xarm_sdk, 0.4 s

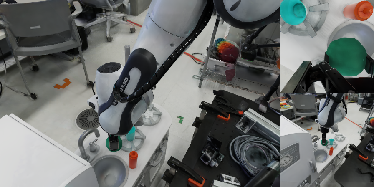R 603 117 130, 0 8 -100, -69 72 6, 58. Camera 264 426 808, 41 -60 -68, -82 -57 0
arm.set_servo_cartesian([602.9, 116.7, 130.1, 176.6, 3.1, -136.6])
arm.set_gripper_position(556)

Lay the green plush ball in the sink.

arm.set_servo_cartesian([589.8, 185.1, 75.5, 177.4, 2.9, -130.7])
arm.set_gripper_position(164)
